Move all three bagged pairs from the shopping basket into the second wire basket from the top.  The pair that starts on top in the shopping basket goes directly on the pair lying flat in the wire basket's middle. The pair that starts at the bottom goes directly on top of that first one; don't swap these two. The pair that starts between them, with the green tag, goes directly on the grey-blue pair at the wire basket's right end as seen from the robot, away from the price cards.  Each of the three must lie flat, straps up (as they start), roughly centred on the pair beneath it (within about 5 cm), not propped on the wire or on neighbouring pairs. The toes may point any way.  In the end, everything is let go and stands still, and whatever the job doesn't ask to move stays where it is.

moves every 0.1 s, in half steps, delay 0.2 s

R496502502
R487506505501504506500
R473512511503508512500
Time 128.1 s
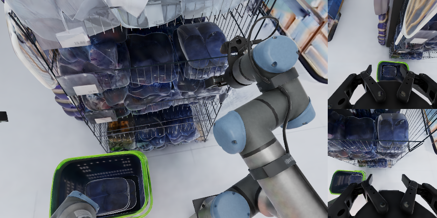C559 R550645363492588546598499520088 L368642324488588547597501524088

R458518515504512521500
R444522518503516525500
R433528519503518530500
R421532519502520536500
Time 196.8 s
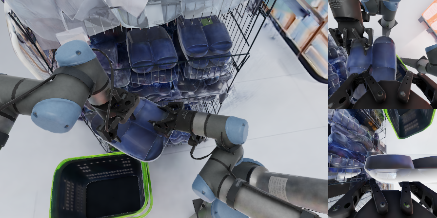C559 R491665345419541542453500411061 L469653323524596488455500411083

R592434539504522504490 L418416457500534500500
R592436539504522504490 L414418456500536500500
R592434539504522502490 L413422454500536500500
R594436539504524502490 L413422454500538500500
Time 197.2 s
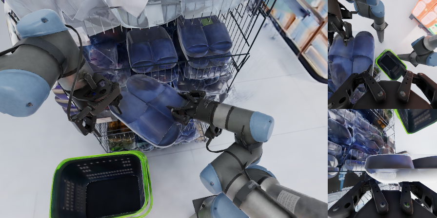C559 R508653353425538554441500419061 L458635317521596484441500419083

R592436539504524504490 L415422452500536500500
R592436539502522504490 L413422454502538500500
R558462525500514502490 L445452472502522500500
R523486511 L477480487500510500500
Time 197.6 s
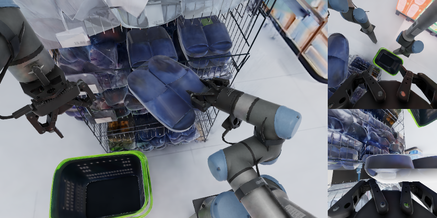C559 R525640360433534566430500429061 L442621308517596479423500436083

R498504500
hold
hold
hold
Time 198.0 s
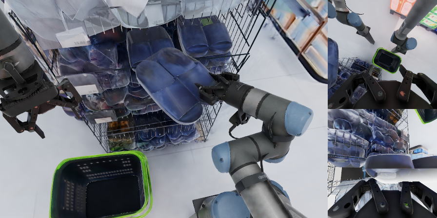C559 R530637362436534569427500432061 L437617306515596479419500441083

R499500508
R496496532502506498490
R490492567502512498490
R482490603502518498490
R476490628502524498490
R466490645504528498490
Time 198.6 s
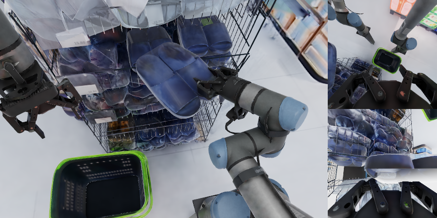C559 R529636370440534572423501436061 L437617306515596478419500441083

R455492652506532501490
R443498653508532503490
R431506645508532503490
R427512631509532505490
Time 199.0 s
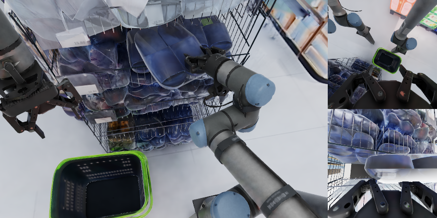C559 R523634396454531583413503451061 L437617306515596478419500441083

R425518612509530507490
R429524591509526507490
R436524569507522507490
R450522547506518505490
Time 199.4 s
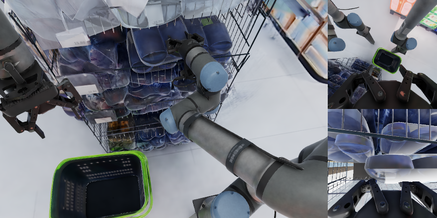C559 R510635419471525592405502469061 L437617306515596478419500441083

R467516526504512504490
R485510512
R496504504
hold
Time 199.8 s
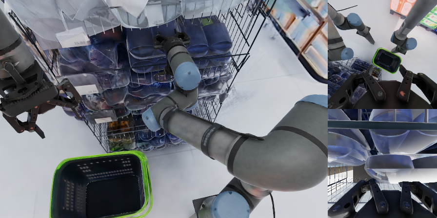C559 R502638427480521596402500479061 L437617306515596478419500441083

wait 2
R495520508492498497490
R490556517475498493490
R490590521459500491490
R494582515461502492490
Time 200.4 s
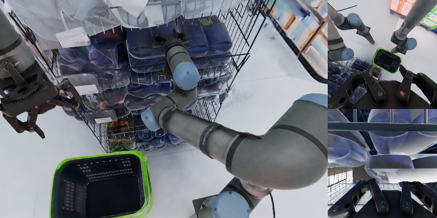C559 R501641428480524595402500479061 L437617306515596478419500441083

R499546506480502496490
R500512502
hold
hold
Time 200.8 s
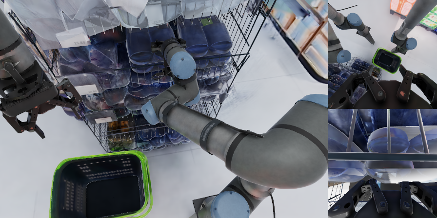C559 R500652430481542589402500479061 L437617306515596478419500441083

hold
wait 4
R500500500500500500523
R500500500500500500523
R500500500500500500523
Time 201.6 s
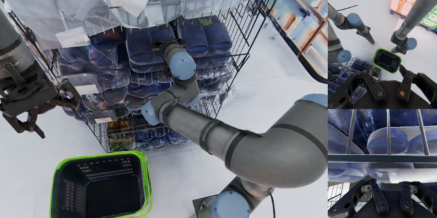C559 R500653430482542589402500480061 L437617306515596478419500441083

R500498500500500500516
R506476464
R514454429
R521436402
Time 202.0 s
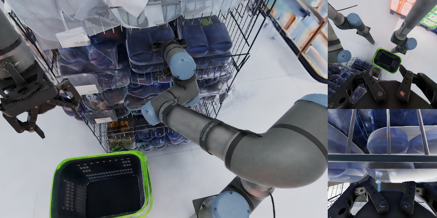C559 R500652430482542589402500480084 L437617306515596478419500441083

R523436404
R523436404
R523436404
R523436404
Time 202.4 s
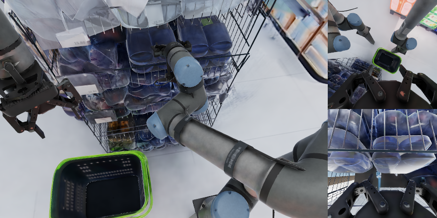C559 R503642414482542589402501480084 L437617306515596478419500441083

R523436404
R523436404
R523438404
R515460439
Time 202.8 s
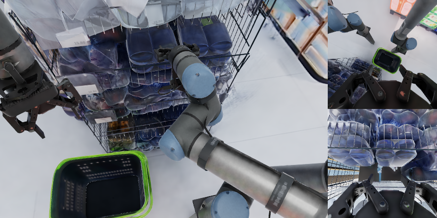C559 R507631396482542589402501480084 L437617306515596478419500441083

R507484475
hold
hold
hold
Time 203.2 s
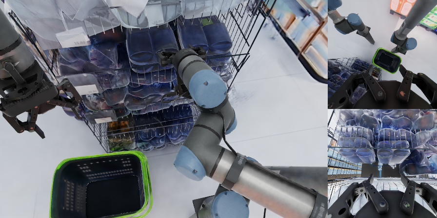C559 R509624386482542589402500480084 L437617306515596478419500441083

hold
hold
hold
hold
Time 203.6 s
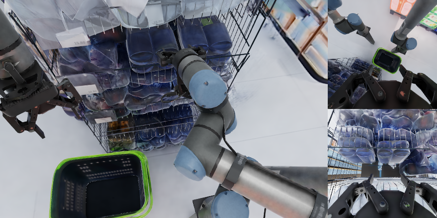C559 R509624386482542589402500480084 L437617306515596478419500441083

hold
hold
hold
hold
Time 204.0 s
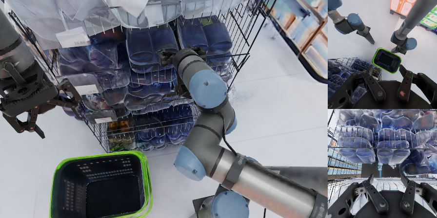C559 R509624386482542589402500480084 L437617306515596478419500441083

hold
hold
hold
hold
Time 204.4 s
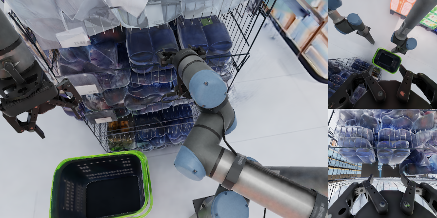C559 R509624386482542589402500480084 L437617306515596478419500441083

done
